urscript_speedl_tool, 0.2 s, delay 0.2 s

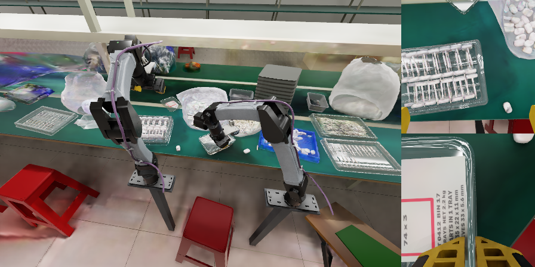R 116 631 555, 34 92 18, 47 0 -88, 4. L -231 379 667, 7 86 50, 99 1 -16, 93. Camera 692, 0 70 71, 100 0 0

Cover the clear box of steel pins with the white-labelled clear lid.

speedl(in_tool([-0.002, -0.006, -0.002, 0.03, -0.02, 0.02]), a=5) # right
rq_move(209) # right
speedl(in_tool([0.000, 0.000, 0.000, 0.00, 0.00, 0.00]), a=5) # left
rq_move(0) # left
